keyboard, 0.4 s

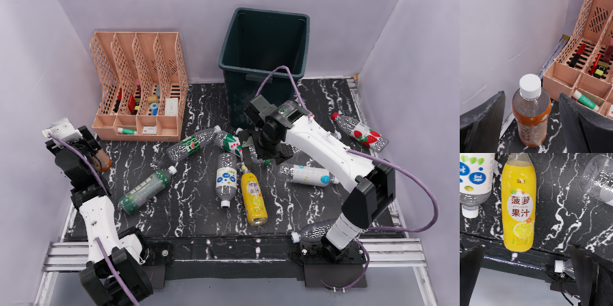R 88 760 418, -13 97 23, 97 7 24, 87. L -476 691 467, -52 1 85, 85 0 52, 55. Camera 954, -1 86 51, 100 2 0

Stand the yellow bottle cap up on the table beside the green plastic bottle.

R> a5 f35 s14 k3 e1
